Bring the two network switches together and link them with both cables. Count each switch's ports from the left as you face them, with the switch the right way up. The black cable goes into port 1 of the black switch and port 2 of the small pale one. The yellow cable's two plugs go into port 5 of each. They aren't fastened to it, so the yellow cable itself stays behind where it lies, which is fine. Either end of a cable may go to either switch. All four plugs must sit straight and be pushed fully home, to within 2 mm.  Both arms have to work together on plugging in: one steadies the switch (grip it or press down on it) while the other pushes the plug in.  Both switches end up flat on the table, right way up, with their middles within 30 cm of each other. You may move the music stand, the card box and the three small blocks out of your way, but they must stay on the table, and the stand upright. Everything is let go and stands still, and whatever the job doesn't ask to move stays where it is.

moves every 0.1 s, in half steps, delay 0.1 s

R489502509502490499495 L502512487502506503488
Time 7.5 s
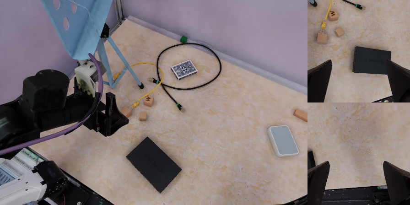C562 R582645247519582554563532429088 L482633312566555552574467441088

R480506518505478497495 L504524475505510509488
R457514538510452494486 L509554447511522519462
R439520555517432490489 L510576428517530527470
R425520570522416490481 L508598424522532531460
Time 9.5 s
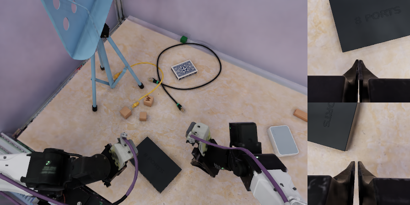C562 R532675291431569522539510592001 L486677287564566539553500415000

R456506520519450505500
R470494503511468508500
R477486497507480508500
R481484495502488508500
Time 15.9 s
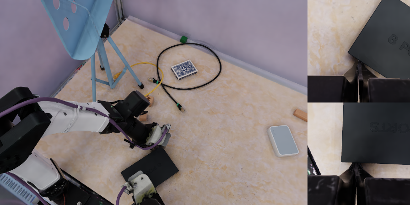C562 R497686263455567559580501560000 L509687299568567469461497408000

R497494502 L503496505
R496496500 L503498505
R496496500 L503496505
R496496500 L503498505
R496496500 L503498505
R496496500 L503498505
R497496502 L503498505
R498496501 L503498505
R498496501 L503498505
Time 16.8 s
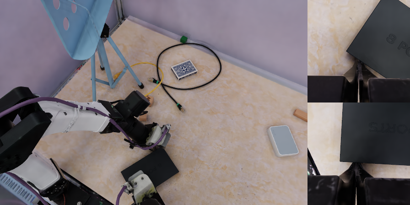C562 R497686263455567559580501560000 L509687299568566469461497408000

R497498499 L503498505
L503498505
L502498503
L502498503
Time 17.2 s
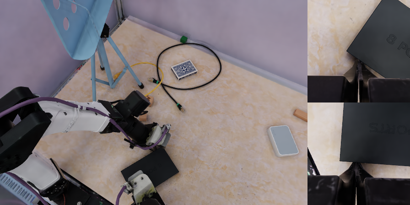C562 R497686264455566560580501560000 L509687299568566469461497408000

hold
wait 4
R505480493 L493482508501498502500
R509462488 L490464515503496501500
R542438497495504498514 L476446532506476494514
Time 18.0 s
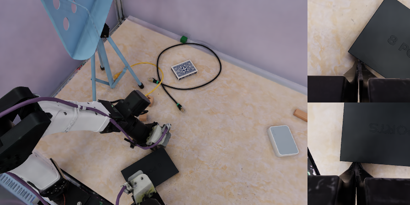C562 R497684264454565560580501560000 L510686300569566469461497408000

R577428510489510497508 L463436544512458489507
R613440526481514490514 L446444555514434485508
R639456539474516487506 L439464559517418486500
R649476536470514483516 L442478567516406484506
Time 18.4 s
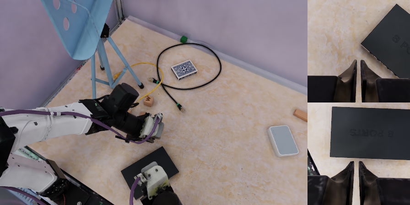C562 R509670270457564564585503553013 L505675306579560489481508402007

R646486528464510481511 L445480577517398481500
R643494521463508484517 L447472589519394478507
R640494520463506487511 L446466592522392474500
R641510517461506488518 L445464593524390473507
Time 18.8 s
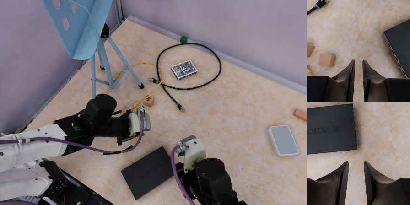C562 R533664281469572562591503542033 L498672315580553529524517404015

R641526514459506489511 L440462589525390472505
R639538511457506490518 L434460590524388470508
R638536512458508491511 L426456592528384468505
R635530516459508493518 L421452593529382465508
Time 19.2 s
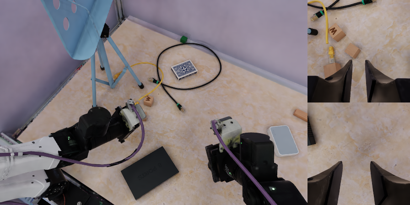C562 R557665289479581554595503532053 L493667325564540565562522425024

R636528517460508495511 L415456589529382465505
R636528517461510497518 L407456584529382465508
R636530513461510497511 L405448579532382463500
R633532512460512498518 L407432584536384462507
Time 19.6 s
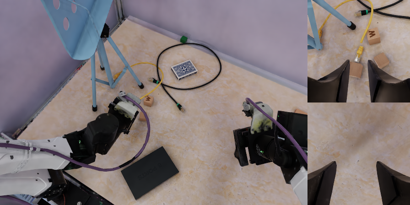C562 R581666298488588547597501523073 L484666336529528591590523464032

R630532511460512498511 L413420590539386460500
R631540509461512499511 L416420591537396461500
R633548503461512499500 L416428587533404465500
R618554493463510500500 L422446565525424472500
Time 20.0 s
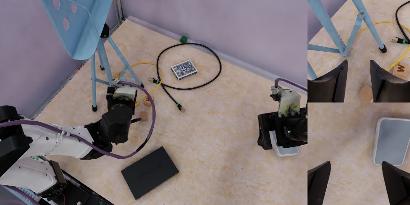C562 R604669308494592540599500515086 L477656351490511599599512509036

R601556487464508502500 L437460543518442479500
R563548474467504503500 L451478519511462487500
R536538470472502504500 L462490505507472492500
R509528463475500505500 L469498497504480495500
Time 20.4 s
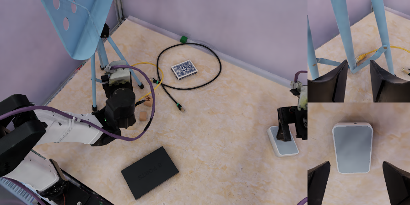C562 R619674312497594534599499511086 L472651357473506596596503527036

R497520463478500506500 L473502497503482496500
R495516466482502505500 L475500496503484496500
R495518466482502505500 L475500496503484496500
R493520467482502505500 L477502497502486499500
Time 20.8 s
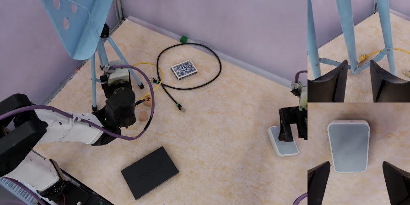C562 R620674311497595532599499511086 L470651357470506595595502530036

R494520469482502505500 L483502498502490499500
R495520471484502504500 L490502499
R497514479489502504500 L497502499
R498506485493502504500
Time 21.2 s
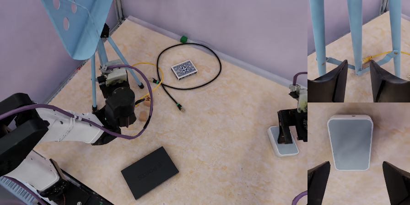C562 R619676308495597526599502511086 L468651357466505594594501534036

R500500491
R500498500
hold
R498498505
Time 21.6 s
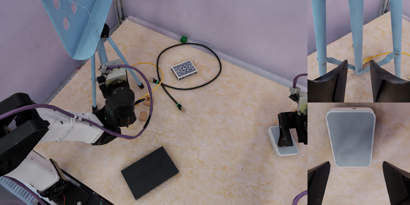C562 R619677307495597524599503510086 L468650357465505594594500535036

R498500505
R497500504
R497500504
R497500504
R497500504
R497500504
hold
R492512511 L489502525498498501500
R487522519 L477502545498496501500
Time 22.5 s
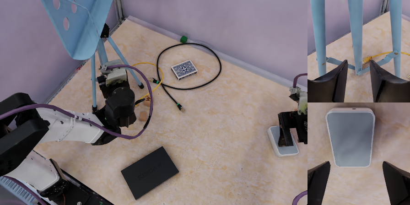C562 R619677307495597524599503510086 L468651357466505594594501534036

R488524516 L476500548
R487532514 L483494551
R486532515 L493488545502500499500
R487528514 L498488540
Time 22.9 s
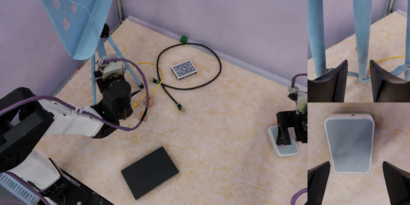C562 R619679309495597525599502510086 L463653364463506593593502537036

R488528511 L496488537
R491528508 L497486531
R494524506 L494484531
R494522506 L496484530
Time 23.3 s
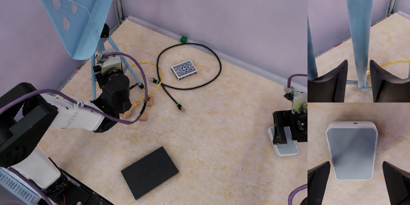C562 R618682311495597526599502510086 L462653368462507592593502538036

R495520503 L499484523
R493524504 L500484516
R491526505 L500484512
R492526507 L499484510
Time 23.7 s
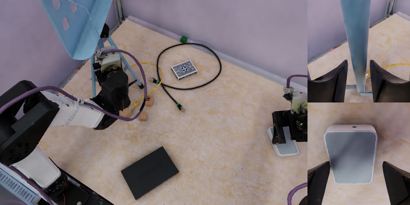C562 R618684311495597525600503510086 L462653370463507593593502537036

R491524505 L499484510
R493518504 L499484510
R494512501 L498484508
R493510499 L498488505
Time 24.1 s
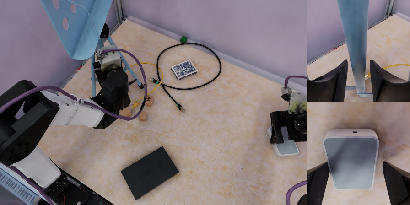C562 R618685312495597526599502510086 L462652370463507593593502537036

R493512499 L497492504
R493510499 L498494501
R494510497 L498494501
R495510496 L498494501
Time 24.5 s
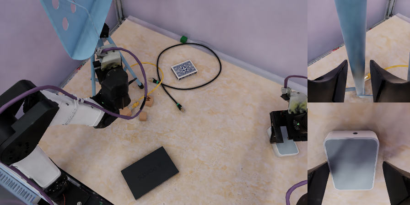C562 R618686312495597526599503510086 L462652371463506593593502537036

R498506497 L498494501
R500504496 L498494501
R501502497 L498494501
hold
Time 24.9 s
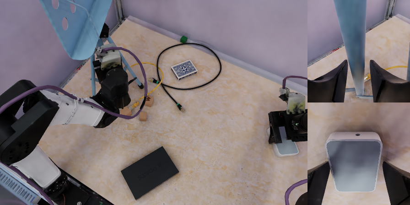C562 R617686312495597525599503510086 L462652371463506593593502537036

hold
hold
R501500497499498498460 L500498500502500499464
R501500497499498498460 L500498500502500499464
R502500499499498498460 L501500497500500500476
